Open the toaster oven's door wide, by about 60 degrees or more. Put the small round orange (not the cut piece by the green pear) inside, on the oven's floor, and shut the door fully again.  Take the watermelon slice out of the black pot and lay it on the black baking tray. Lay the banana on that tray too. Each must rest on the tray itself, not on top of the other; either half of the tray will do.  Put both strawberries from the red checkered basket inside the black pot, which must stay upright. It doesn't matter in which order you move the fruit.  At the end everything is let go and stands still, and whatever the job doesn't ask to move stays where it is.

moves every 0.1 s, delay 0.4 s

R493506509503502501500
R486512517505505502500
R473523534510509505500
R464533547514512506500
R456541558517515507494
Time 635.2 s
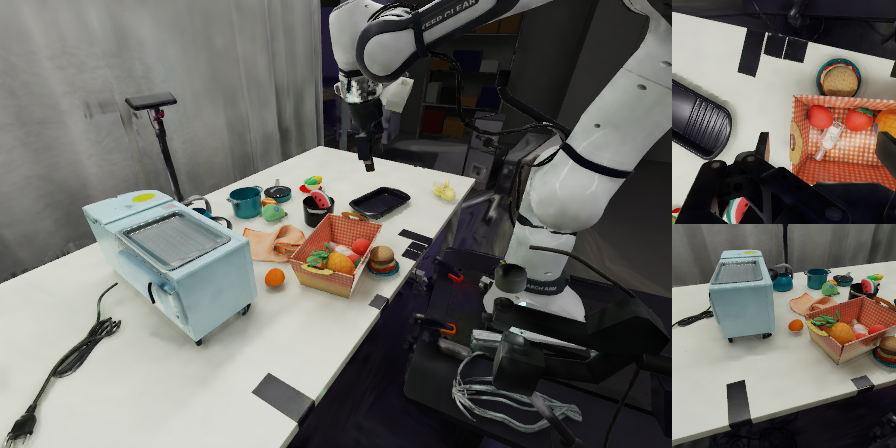C532 R526577440523597512468519407088e616484381

R451545563518517507494
R446546566519518508493
R443545568519519508500
R441545568519519509500
R440545568519518509500
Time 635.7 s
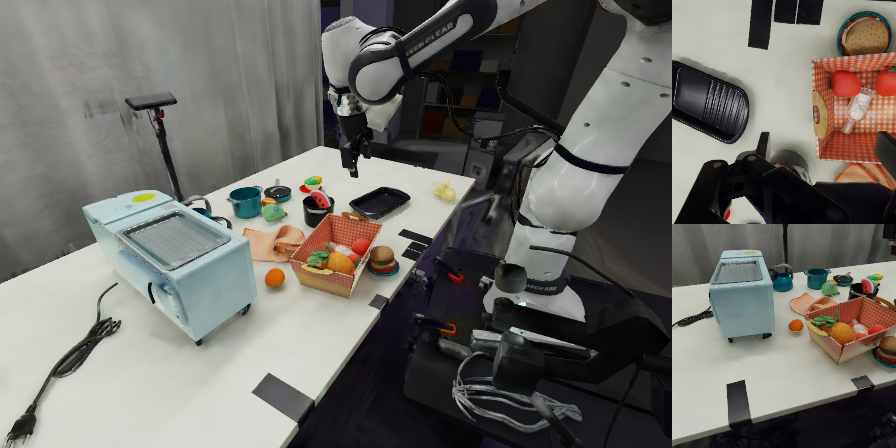C532 R517587453518596523456529415084e606484387

R442543564518517509500
R446540561517516508500
R455532551514513507495
R462524542511510506495
R473513528508506504500
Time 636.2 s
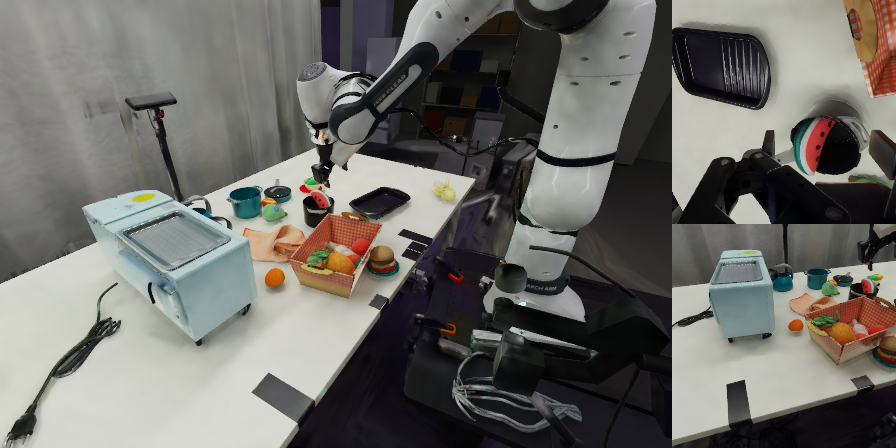C532 R499603475515590542435541436080e585490400

R482504517505503502500
R488498510504502502500
R493496507503501501500
R495496505
R497497505
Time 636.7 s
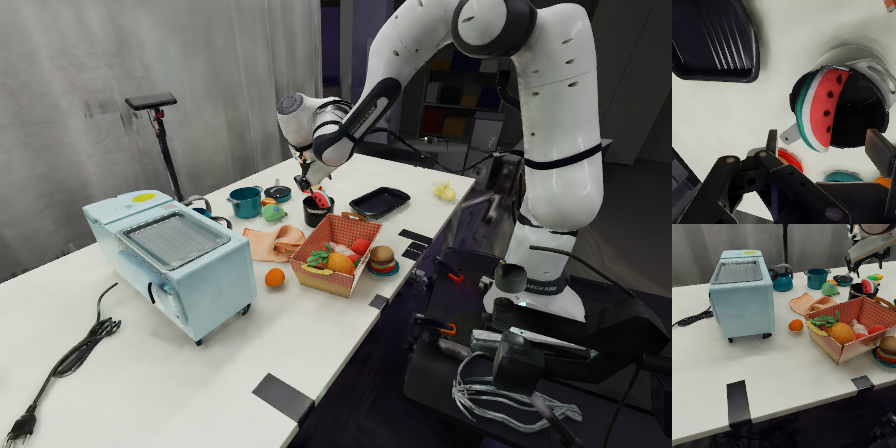C532 R487615490516584551424544452075e569499410

R498498504
R499500503
hold
hold
hold
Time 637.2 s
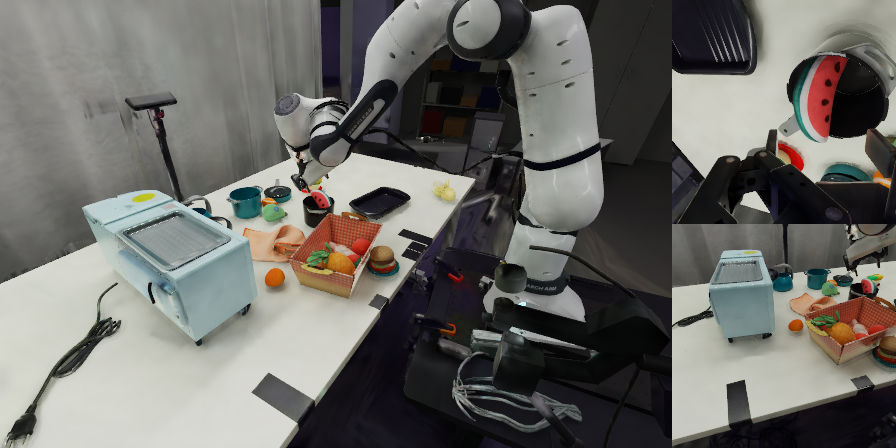C532 R485614491515584553423544453075e567500411

hold
hold
hold
hold
hold
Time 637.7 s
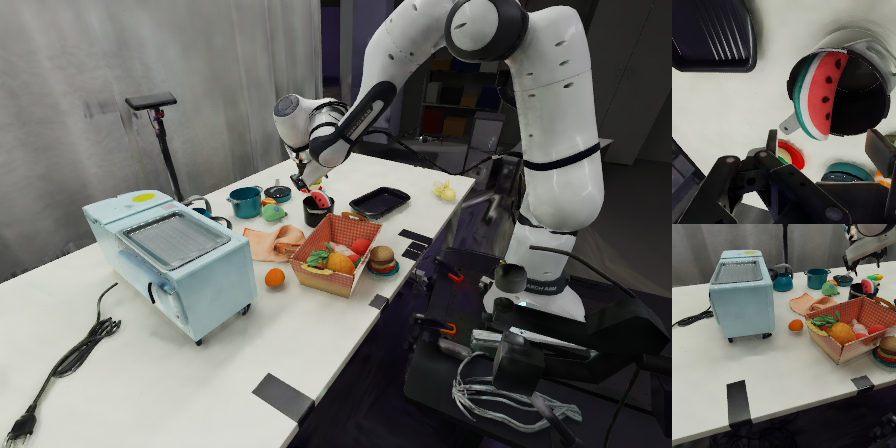C532 R485615492516583553423544454075e566501411

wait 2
R500508503
R499517507500501500500
R500531515
R501542523
R500544525
R499542525
R497534522
R496527519499499503500
R495517512499499503500
R494510507499499504500
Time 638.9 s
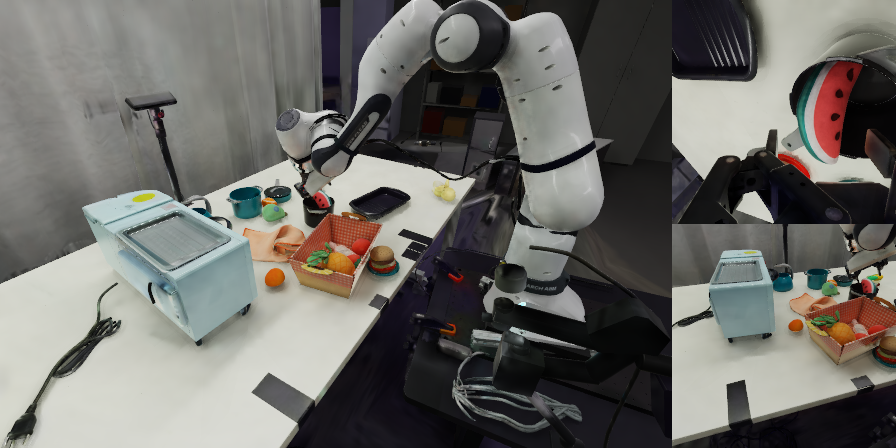C532 R487623496519582554423547456075e563505414

R493505504499499504500
R494503503499499504500
R495503502499499503500
R495504502499499503500
R497504502499499503500
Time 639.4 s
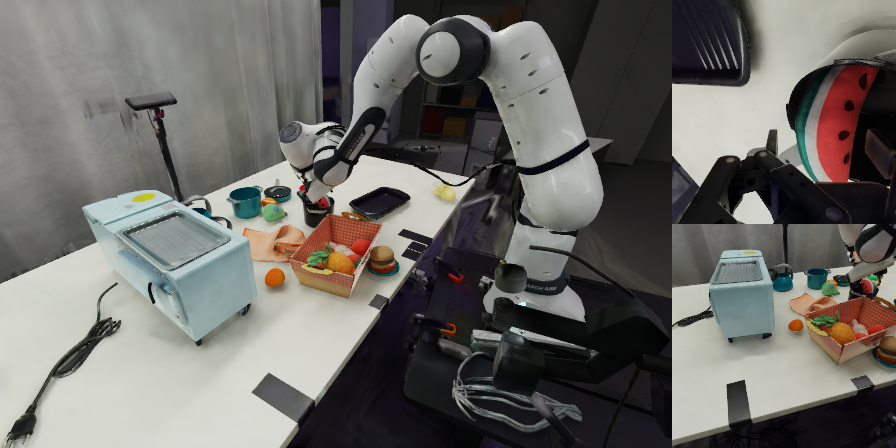C532 R488632502520582554424547456075e559510418

R498503501
R499502500
hold
R500500498
R500500498
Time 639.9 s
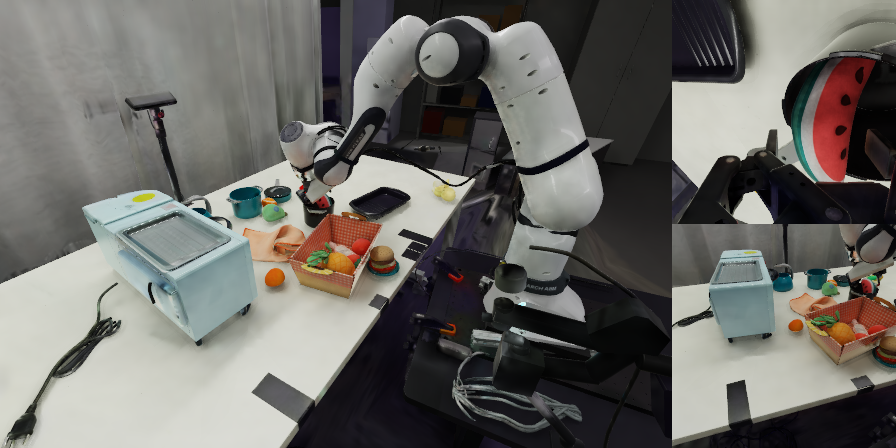C532 R487633503517583553423545455075e559511419

R500500498
hold
hold
hold
hold
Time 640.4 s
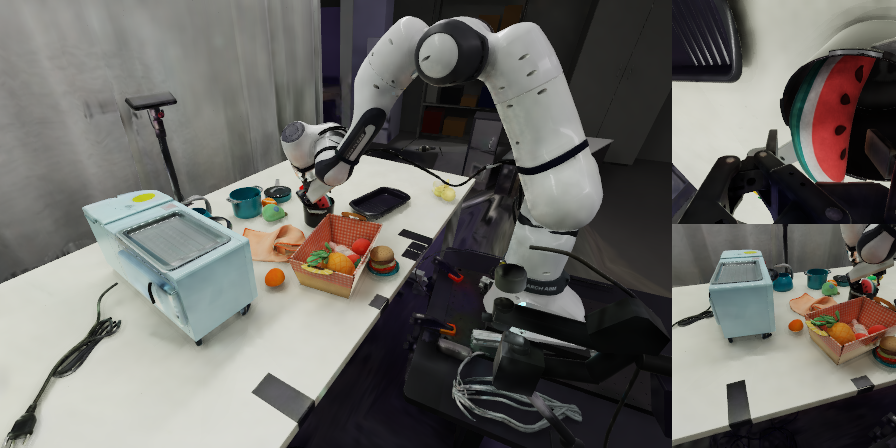C532 R486633503517583553422544455075e559511419

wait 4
R501499499500500499460
R501499499500500500460
R501499499500500499460
R502499500500500499460
R501499500500500500460
R501499499500500500460
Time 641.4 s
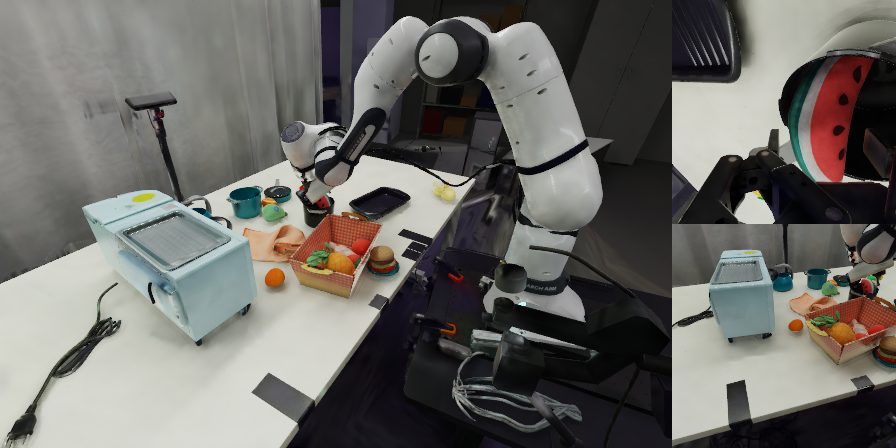C532 R486633503516583553422544455067e559511419

R501500499500500500460
R501500499500500500460
R501500499500500500460
hold
hold
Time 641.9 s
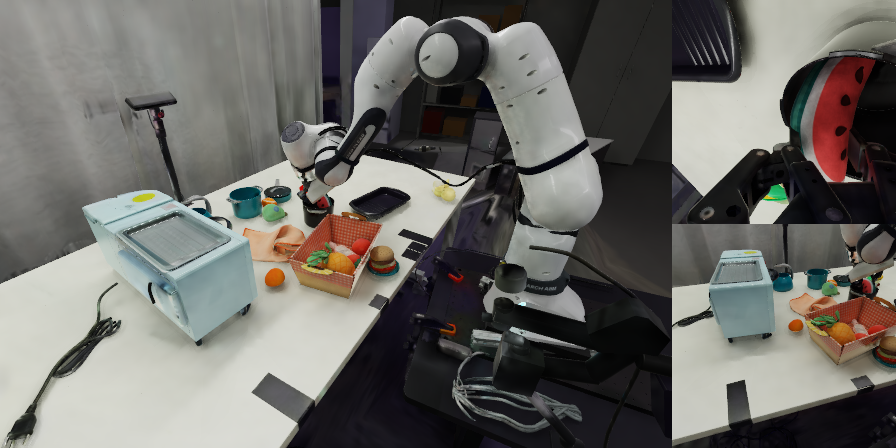C532 R486633503516583553423544455042e559511419

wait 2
R500486499
R499473500
R498451500
R498434500
R506435501495500499490
R513443502491501499490
R529465507483502499490
R541484511478503500490
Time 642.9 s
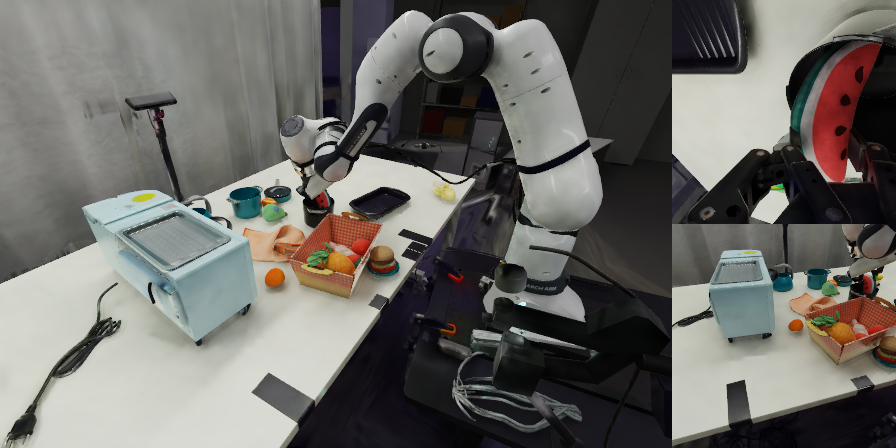C532 R485627504516582555422544456042e561508418

R558504517469504501490
R569516521463504502490
R576521524459504503490
R576521526457505505490
R566520527458504506490
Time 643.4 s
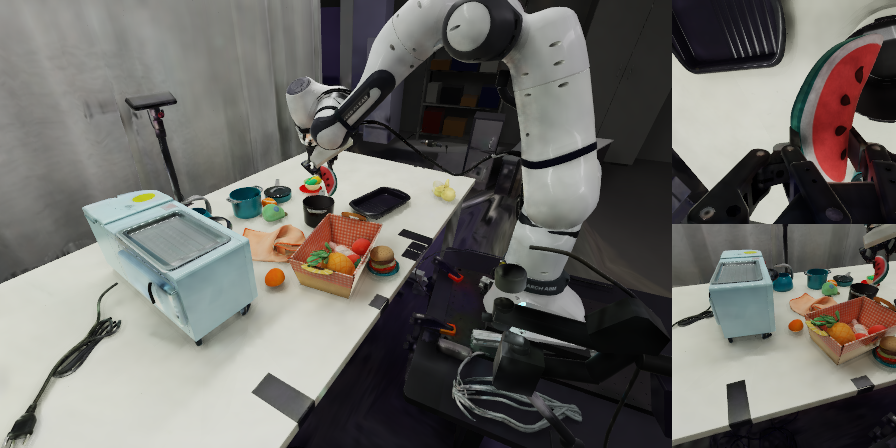C532 R494611506518589542420538454041e570501417

R555522527460504507490
R535520524468503507490
R519519521475502507490
R500513515484500506490
R488506510490498505490
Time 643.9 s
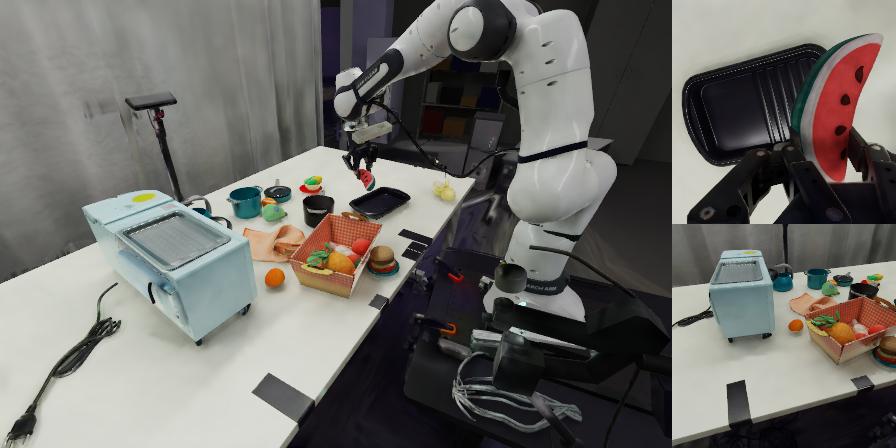C532 R529617514519598492414512450041e580504429

R483501507494498504490
R483498505496498504490
R486497505497499504490
R489498505498499504490
R491499506499499504490
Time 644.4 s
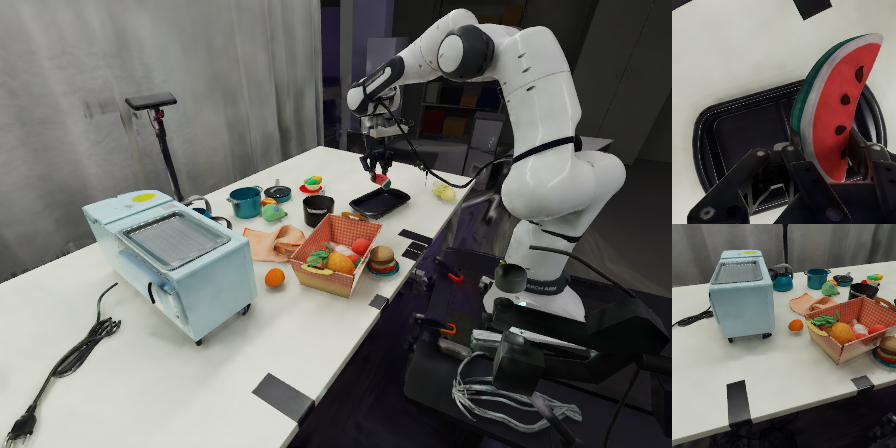C532 R541623519516593468412498453041e582513442

R494500506
R497500505
R500499503
R501499502
R502499500
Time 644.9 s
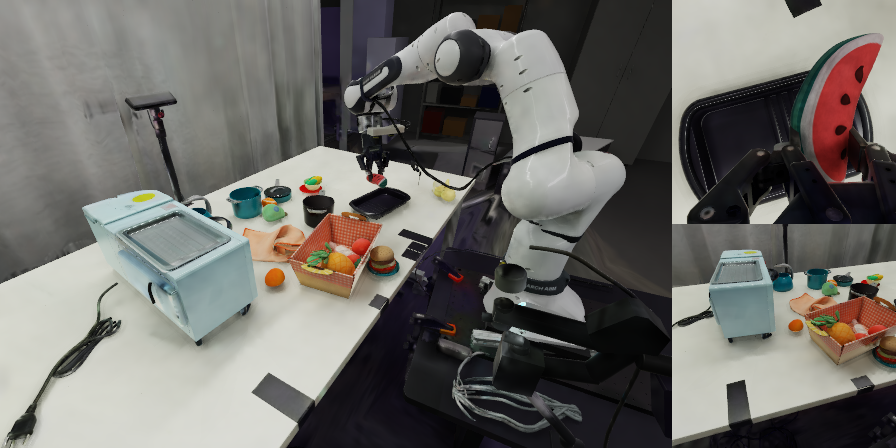C532 R537622519513593466413494451041e581516444

R502499500
hold
hold
hold
hold
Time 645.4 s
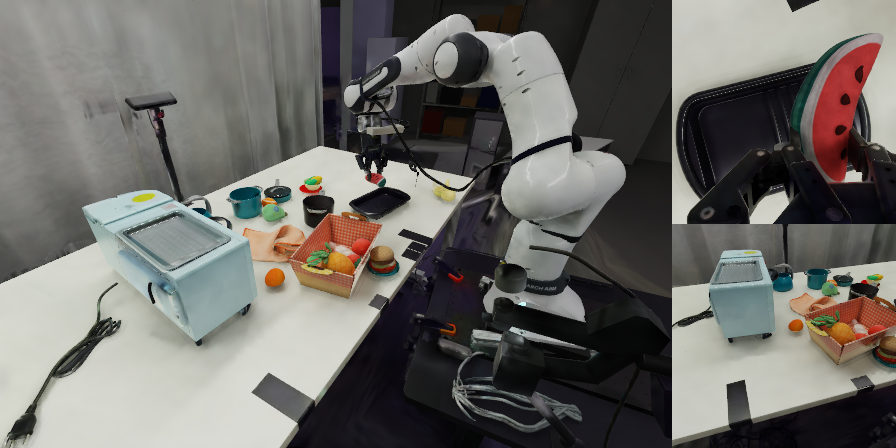C532 R536622521512593466413493451041e581517445

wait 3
R500510499
R499520499
R499538500500501500490
R498554502
R497559504
R497558504
R497547504
R497536505
R496521505
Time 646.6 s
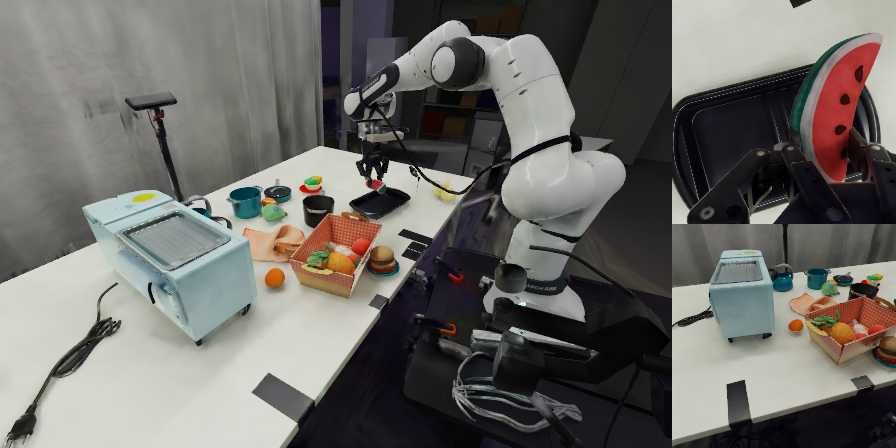C532 R537631520513592464413493452041e580520446

R496511506
R496507506
R496507506
R496507506502500501523
R496507506502500501523
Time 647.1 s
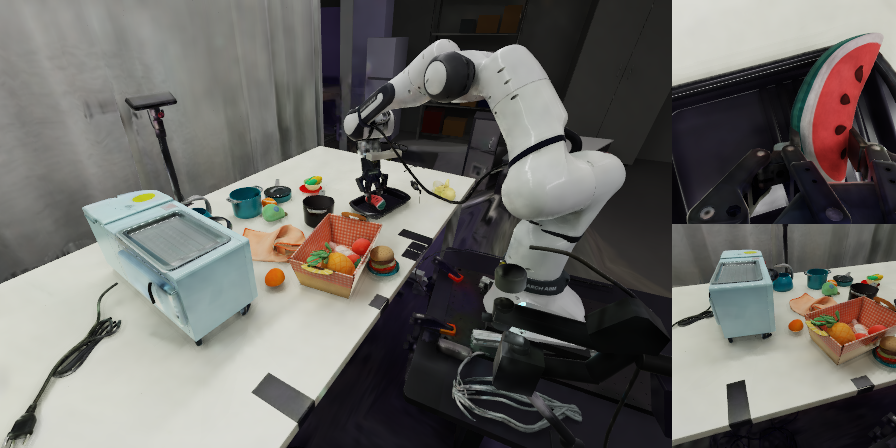C532 R537644519513592463413493452041e578526450

R496506506502500501523
R497505504501500500516
R499503502501500500508
hold
hold
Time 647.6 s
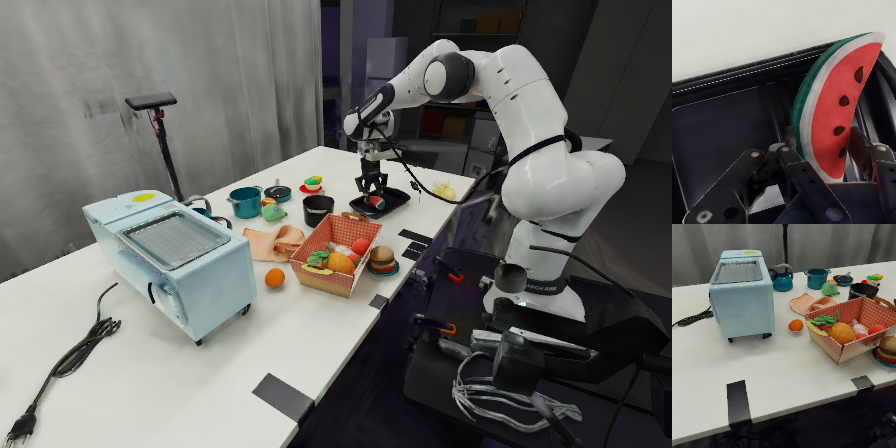C532 R537645520512592464413493452048e578526450

hold
hold
hold
hold
hold
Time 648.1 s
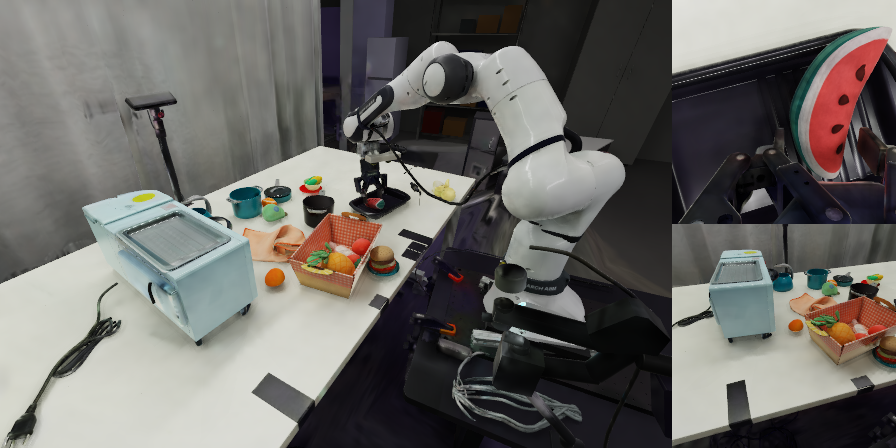C532 R536646521512593466413493452064e578526450

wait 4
R500489499
R500479499
R503462500499500500505
R506447498499500499505
R512440499498500499516
R517439499498500499513
R518450499498500500517
R518462498498500500508
R513478496498499500506
R509489494
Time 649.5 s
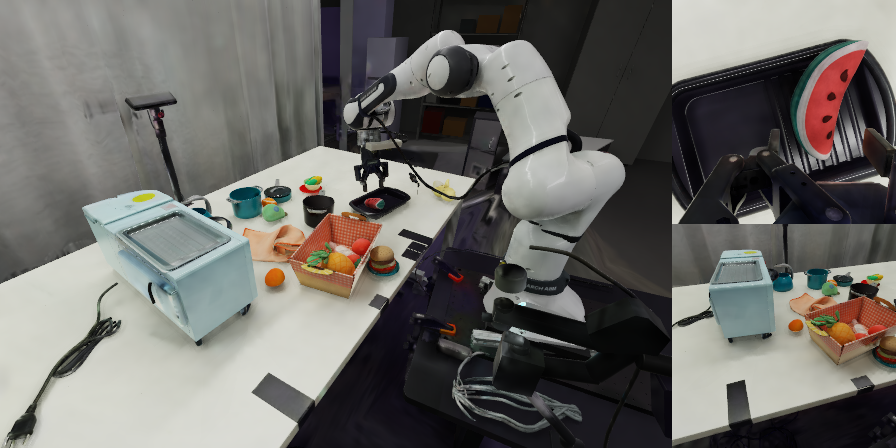C532 R537633523512593467412494452076e579522448

R506496493
R505498492
R505498492
R504498494
R503498495
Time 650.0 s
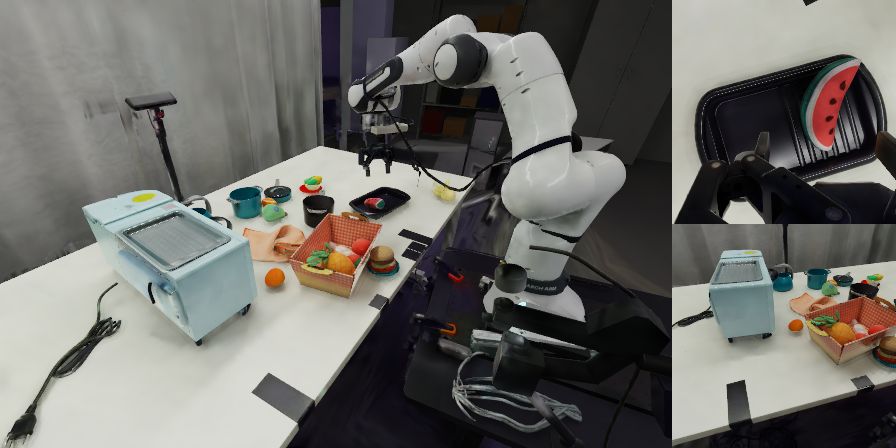C532 R540622525512594467412494452088e582517445

R503498497
R502497498
R501498498
R500498499
hold
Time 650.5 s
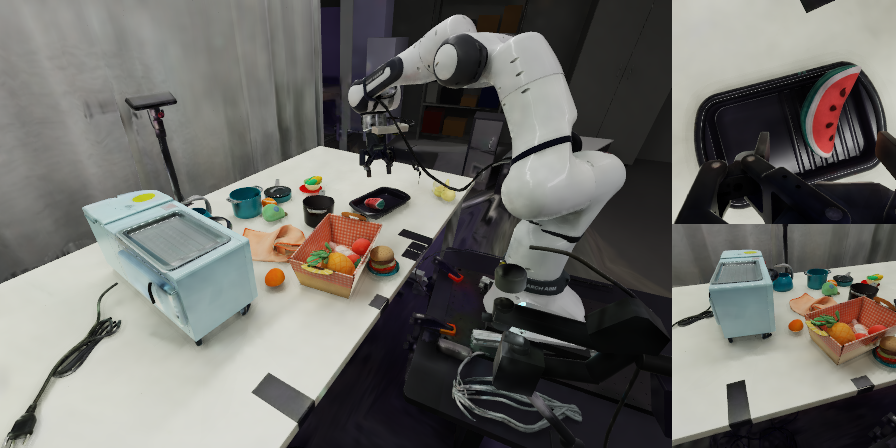C532 R541622523513593465413494452088e582517445

hold
hold
hold
hold
hold
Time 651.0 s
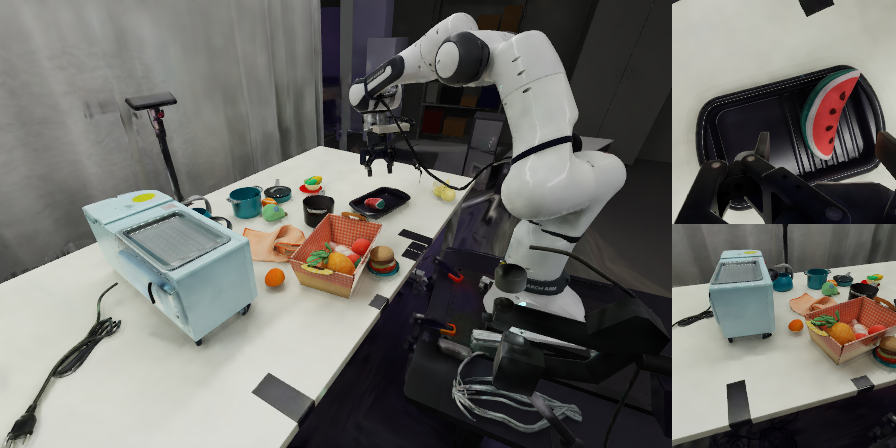C532 R542621523512593465413493452088e582516445

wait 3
R502503502500501500500e499502501
R509507505500503500500e499502501
R521514509501505501500e499502501
R534520515502508502500e498501500
R547525522504511503500e496501499
R558525528507513503500e495500498
R568522533510515503500e494499496
R576515537513516502500e493497494
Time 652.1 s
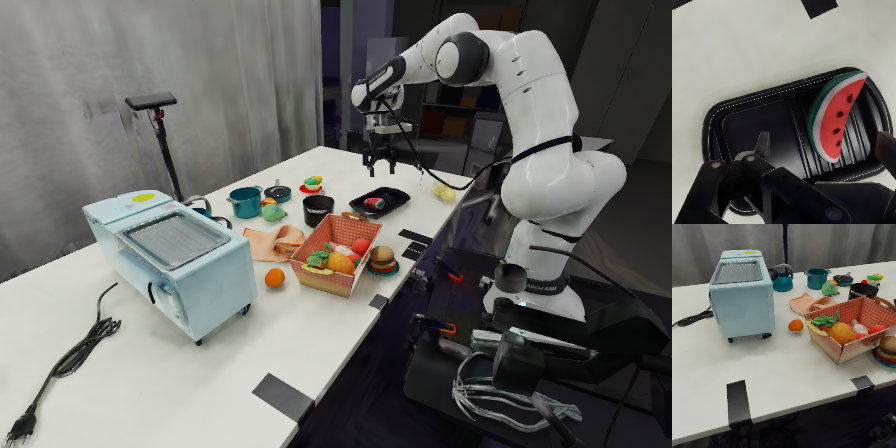C532 R546623523512593464411493454088e583516445

R582506539516516501500e492496493
R585496539518516500500e492495492
R584487537520516499500e491494490
R579481533520515498500e491494490
R569477528519512498500e491494490
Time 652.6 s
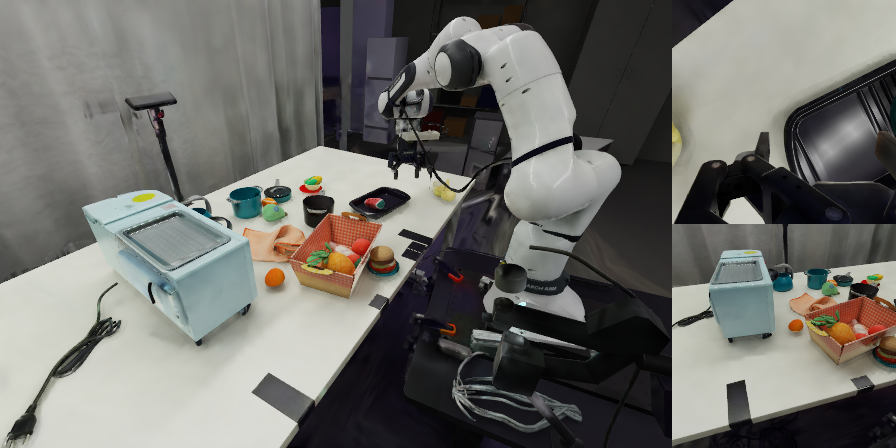C532 R572629533502596470404493471088e583515444

R554478523516509498500e491496491
R534482518512506498500e491497493
R515489514509503498500e492499495
R502494511506500498500
R495496510505499498500
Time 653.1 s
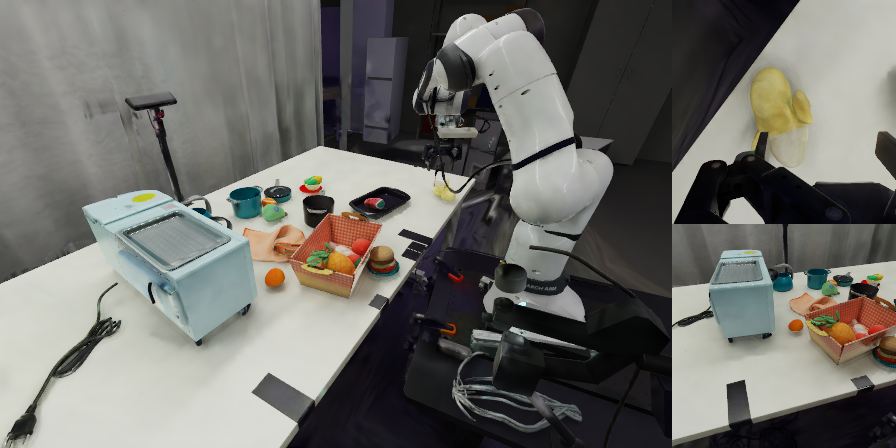C532 R605624544498600490400498491088e583513442

R495496510505498498500
R496495511505499499500
R498495510504499499500
R498496508503499499500
R499498506
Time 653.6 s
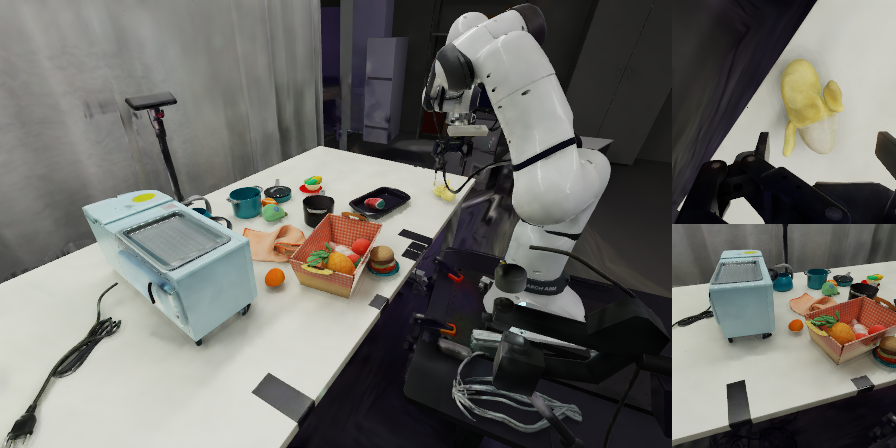C532 R612622546499600496400499496088e582512441

R500500504
R501501502
R501502501
R501502501
hold
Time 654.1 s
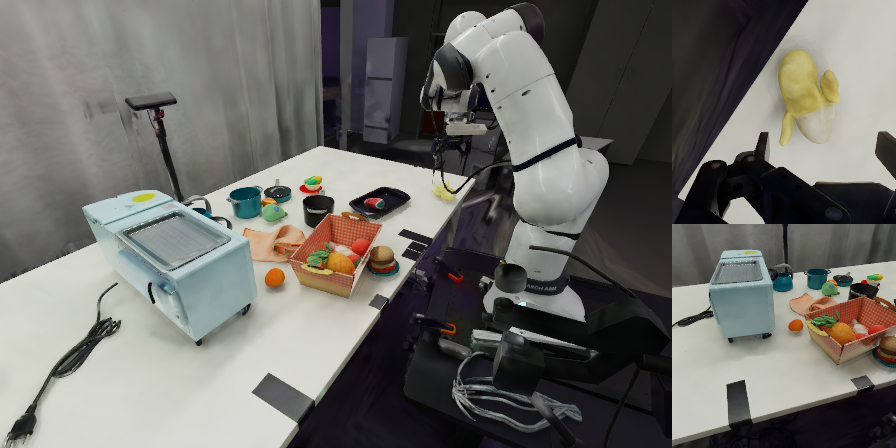C532 R611620548500600499400500495088e581512440

hold
hold
R500498502
R500498502
R500498501
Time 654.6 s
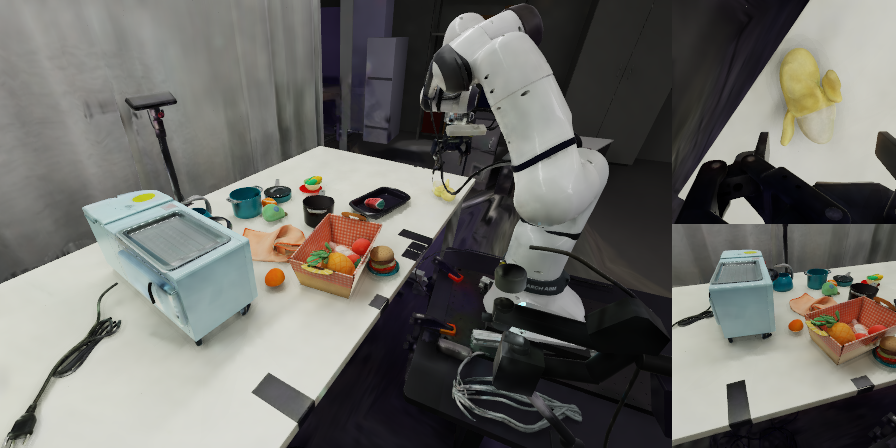C532 R612621548500600499400500495088e581512441

R500499501
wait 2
R499512500
R499525501
R498547501
R498564502500501500500
R500568501
R502565501
R502550501
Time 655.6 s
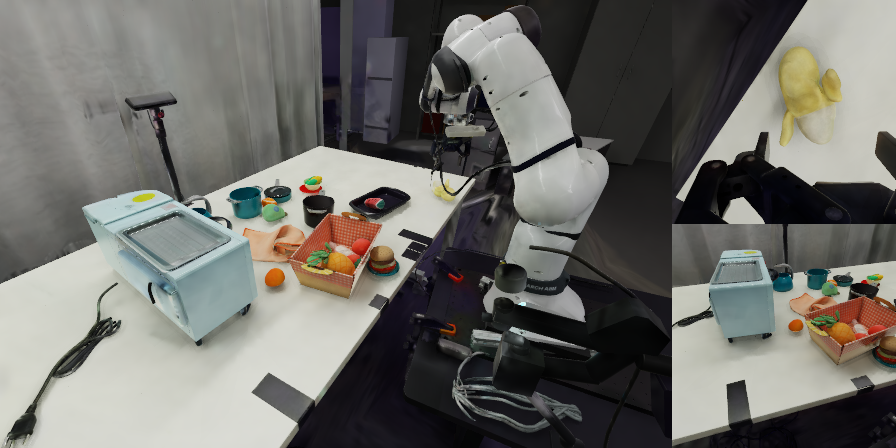C532 R611623548500600500400500495088e580514442

R500537503
R498520505
R497509505
R497502505
R497500504
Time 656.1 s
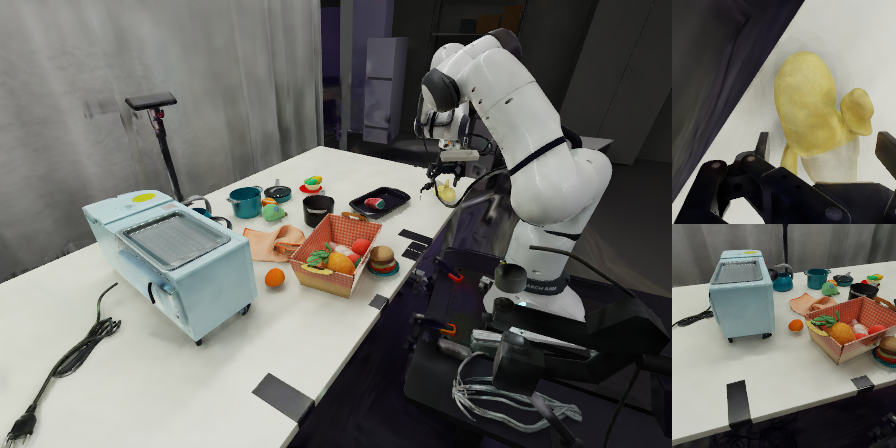C532 R611644548501600499400501496088e578523448

R497500503
R498501502
R498501501
hold
R498499499
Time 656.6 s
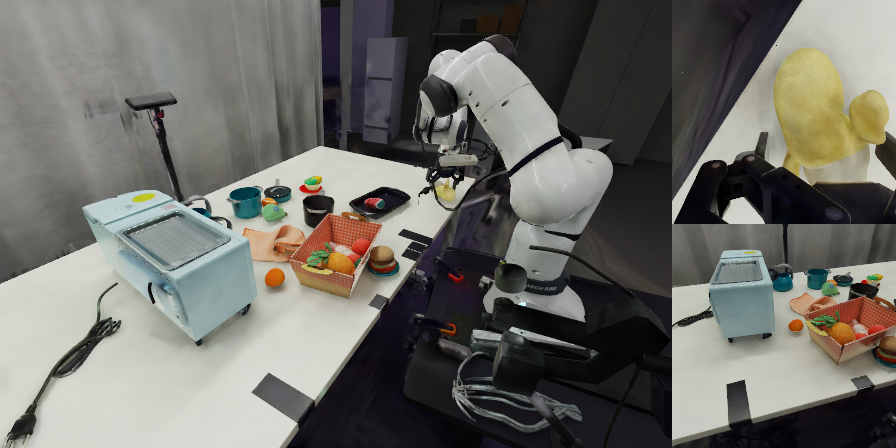C532 R611649549502600499400502496088e577527450

R498498499
R498497499
R498497499
R499498498
R500499498
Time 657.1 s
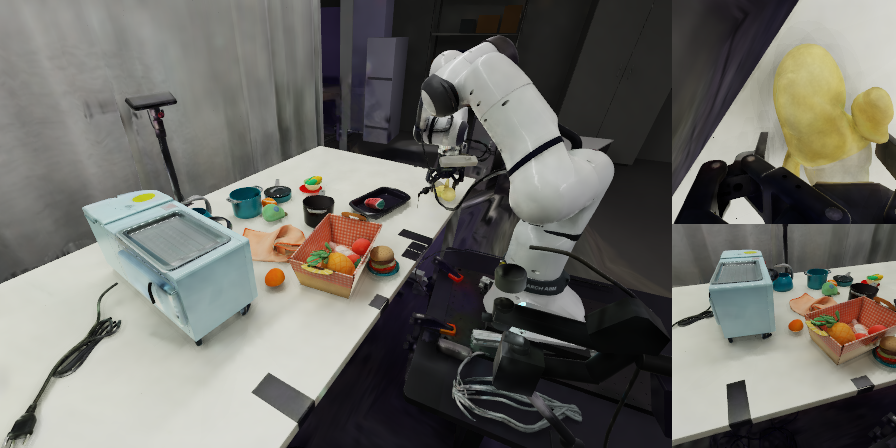C532 R611650549501600499400501496088e578527450

R500500497
R500500497
R500500497
R500500497500500500460
R501500497500500500460
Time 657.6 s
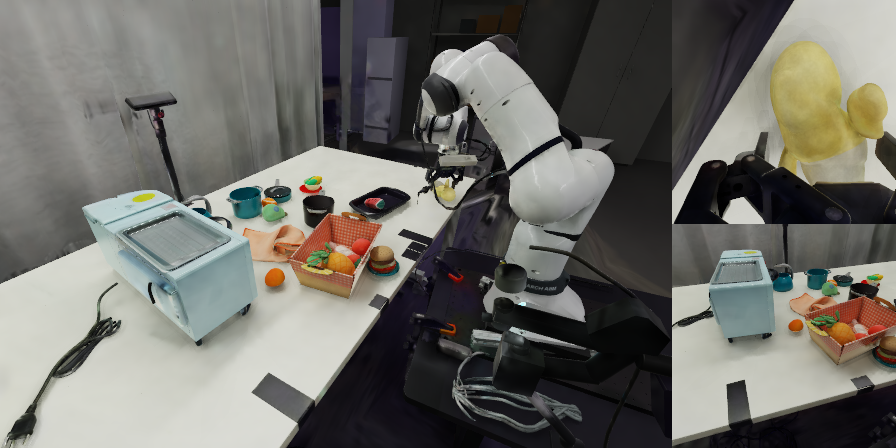C532 R611649550500600500400500496088e578526450

R500500498500500500460
R500500499500500500460
R500500500500500500460
R500501500500500500460
R501501500500500500460
R501501500500500500460
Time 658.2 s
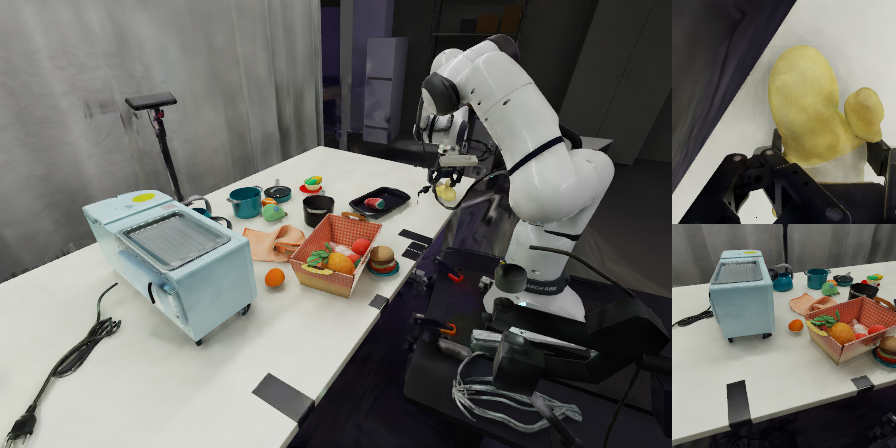C532 R611649549500600500400500496064e578526450

R501501500500500500460
hold
hold
hold
hold
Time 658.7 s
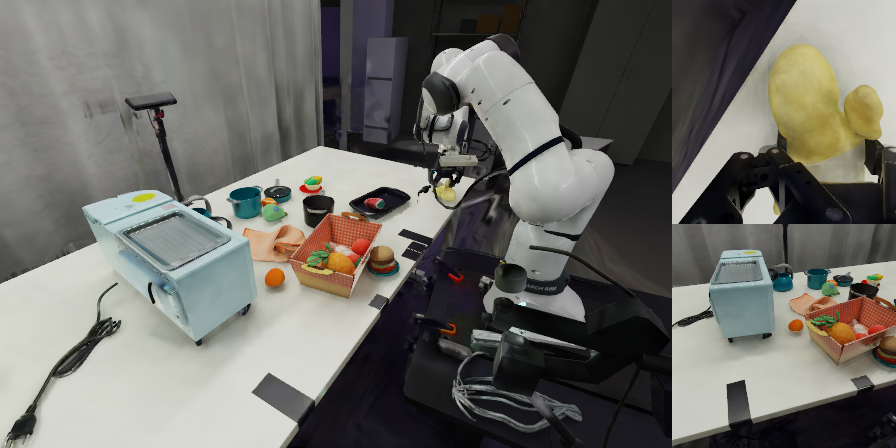C532 R611649549500600500400500496060e579525450

R500489501
R500477501
R496458500
R493441498
R480434491498503499490
R467433484497505499490
R449441478496509499490
R436450474496511498490
R427465472496512498490
R423477471496513497490
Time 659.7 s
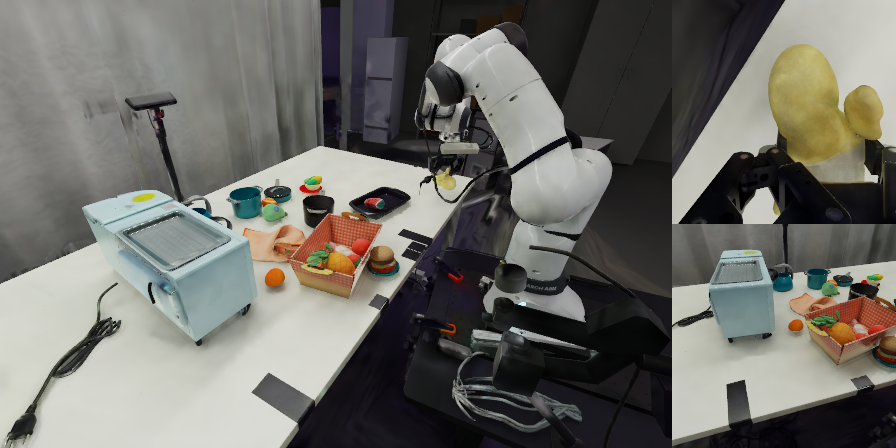C532 R608635551498600503400498496060e578519445

R423491471496514496490
R425499473496515496490
R434505476496514496490
R442508480497513495490
R458509486497511495490
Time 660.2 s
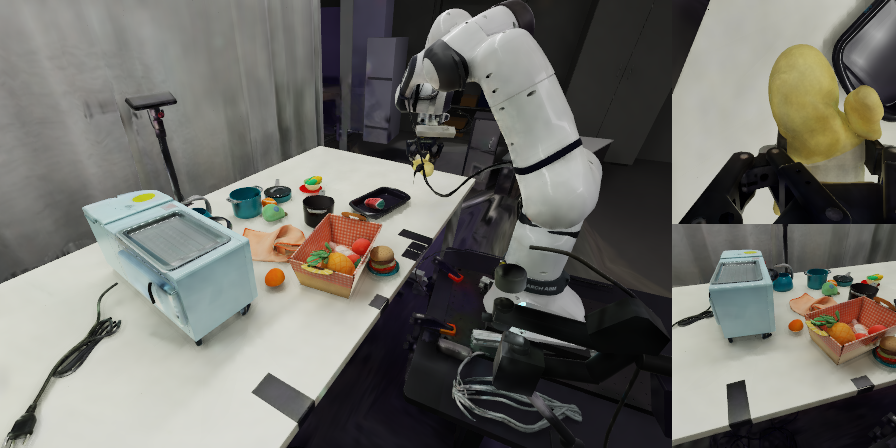C532 R580620546496600503400496506060e572510433

R469509491498510496490
R484506498498507496490
R493502502499506496490
R498500505499504497490
R499498505500504497490
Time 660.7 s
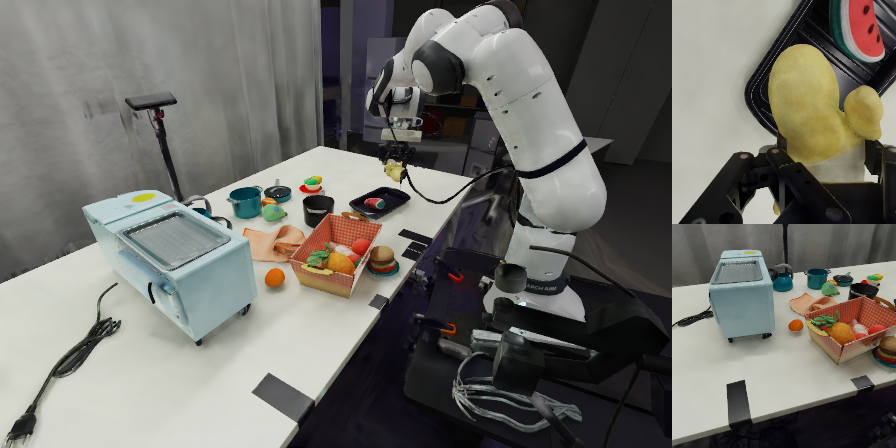C532 R555622537497600501402497518060e565511426

R499498505500504497490
R499498505500503497490
R499499505499502497490
R500500503499501497490
hold
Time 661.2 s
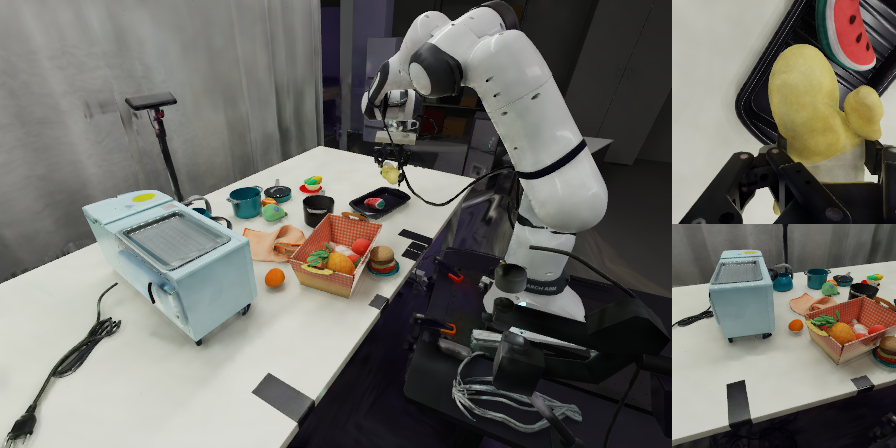C532 R552624536497600500402497521060e563511425

R502500500
R502499499
R501498498
R501498498
R501499498
